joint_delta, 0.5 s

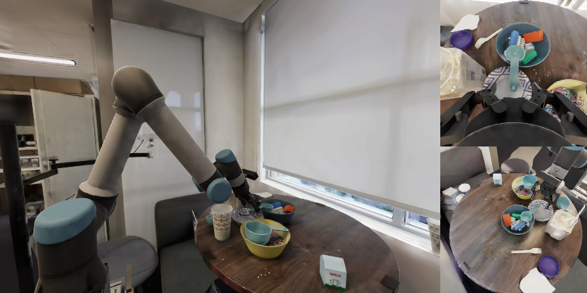R joints -190 -67 120 -172 -82 -13, 625 60 83, 49 5 -87, 9 -100 0, 85. Camera 166 -551 430, 44 89 -9, 89 -45 -1

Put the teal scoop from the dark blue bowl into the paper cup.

R504519496483491516461
